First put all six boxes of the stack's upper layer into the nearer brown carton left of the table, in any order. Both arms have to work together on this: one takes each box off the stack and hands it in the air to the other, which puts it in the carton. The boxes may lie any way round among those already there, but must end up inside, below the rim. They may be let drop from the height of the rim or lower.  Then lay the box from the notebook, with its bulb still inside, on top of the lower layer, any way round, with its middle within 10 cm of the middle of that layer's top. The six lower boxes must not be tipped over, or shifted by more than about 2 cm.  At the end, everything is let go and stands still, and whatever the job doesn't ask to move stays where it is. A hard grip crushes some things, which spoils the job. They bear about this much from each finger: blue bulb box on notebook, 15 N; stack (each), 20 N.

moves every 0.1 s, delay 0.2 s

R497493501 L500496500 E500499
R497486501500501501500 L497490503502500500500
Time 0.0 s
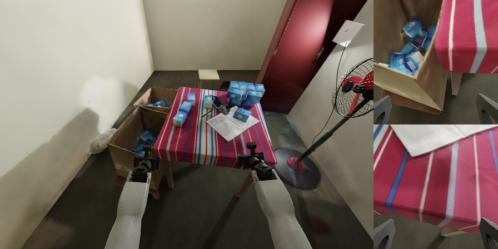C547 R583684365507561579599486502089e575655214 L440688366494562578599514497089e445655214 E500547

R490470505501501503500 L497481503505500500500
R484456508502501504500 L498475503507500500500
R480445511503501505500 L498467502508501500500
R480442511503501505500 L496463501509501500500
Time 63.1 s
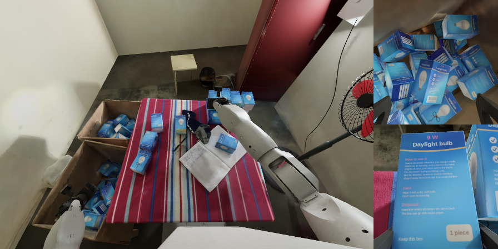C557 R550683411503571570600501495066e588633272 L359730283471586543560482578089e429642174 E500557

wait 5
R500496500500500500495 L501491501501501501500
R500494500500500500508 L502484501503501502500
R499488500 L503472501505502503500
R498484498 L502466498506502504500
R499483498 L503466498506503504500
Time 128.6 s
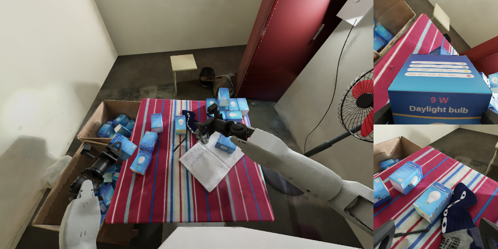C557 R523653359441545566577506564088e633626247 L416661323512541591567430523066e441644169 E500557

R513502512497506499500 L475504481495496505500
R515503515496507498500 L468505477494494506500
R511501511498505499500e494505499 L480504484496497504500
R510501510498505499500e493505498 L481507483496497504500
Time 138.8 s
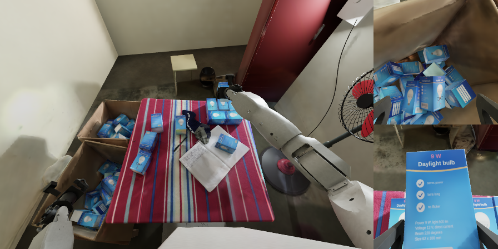C557 R562665416500569572600502499066e607621278 L361697286466570563569474567089e433636160 E500557

R478495475503490502500 L524475506507504498500
R479496476503490502500 L527480508506505496500
R482497478503491502500 L529485510505505495500
R482496478504491502500 L531488511505506494500e515503500
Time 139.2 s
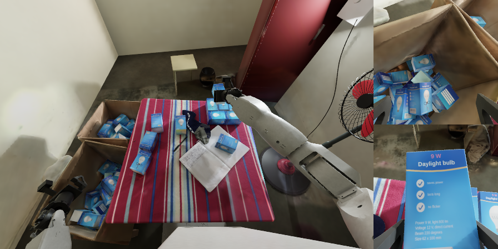C557 R553663407489567573599504512066e613623273 L368685289469563571573467560089e437636156 E500557

R481495478504491502500 L536489513506507493500e518505502
R488497485502494501500 L524494508504503495500
R487498484502493501500 L523493509503503495500
R482496481503491502500 L529489513505505494500
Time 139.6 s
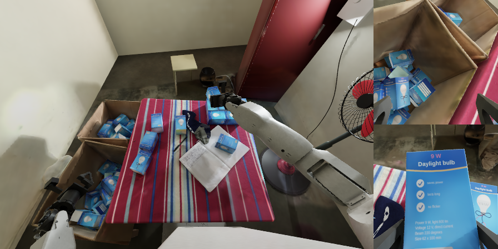C557 R545662399478563574597506523066e618624268 L379682292479561577574458553089e441636155 E500557

R479493478504490502500 L535485517507507493500
R488496485503494501500e505503491 L524490511504505496500
R487498484502494501500e504504490 L523492510503504495500e510503503
R482498480502492502500 L529489512505505494500e512504504
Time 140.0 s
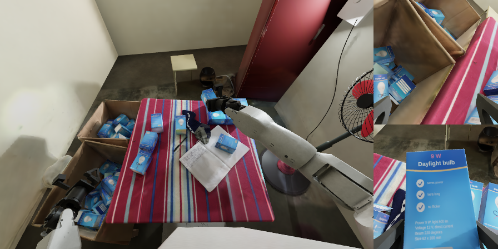C557 R538661393468559574594506535066e620624266 L390678297489557582574450544089e444637155 E500557

R477495477503490503500 L536486516507506493500
R485496484503494502500 L525491511505504495500
R488497485503494501500 L522491510504504495500
R484496482503492502500 L528489512505505494500
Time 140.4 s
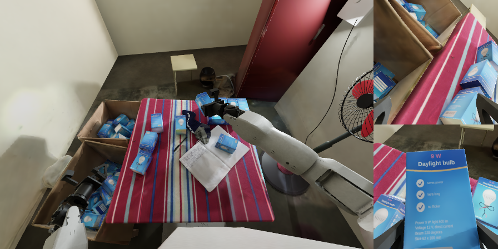C557 R530661385459556572589508545066e622625263 L402674301499552586573441536089e447638156 E500557

R480495477503490502500 L534487515506506493500
R486496485503494501500 L526490511504504495500
R486497484503494502500 L523490510504504495500
R481496481503492502500 L528488512505505494500
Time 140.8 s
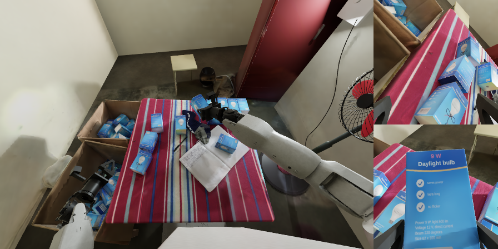C557 R523660379450552570584507554066e624625261 L412670305508546588570434528089e449639157 E500557

R479495477503490502500 L534486515506506493500
R486496485502493502500 L525490511504505495500e498501503
R486495485502494502500e500503494 L523490510504504496500e497500503
R483495482503492502500e500503494 L528489512505505495500
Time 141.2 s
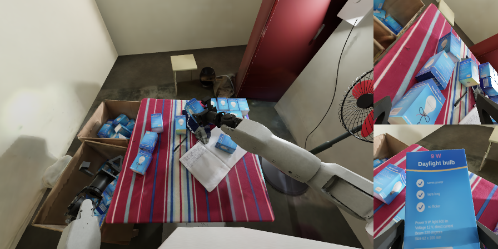C557 R515659371441548565577508564066e625625259 L423666310518539590566427519089e450640158 E500557

R478495477504490503500 L533486515506506494500
R484497482502493502500 L523488511505505495500
R485497484502494501500 L521488511505504495500
R482495482503492502500 L527488512505505494500
